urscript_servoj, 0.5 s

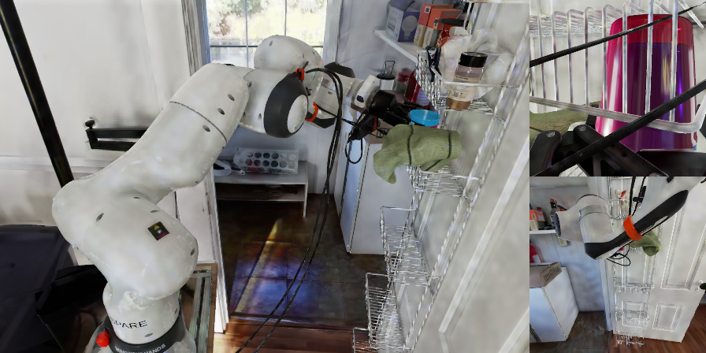R joints 49 56 4 -56 -82 87 113, 679 420 317, 71 -69 -16, 69 72 0, 88. Camera 179 -369 669, 6 84 -54, 100 -7 1
servoj([0.8620, 0.9783, 0.0650, -0.9749, -1.4360, 1.5227, 1.9736])
rq_move(0)

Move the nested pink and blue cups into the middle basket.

servoj([0.8807, 0.9912, 0.0682, -0.9435, -1.4350, 1.4990, 1.9603])
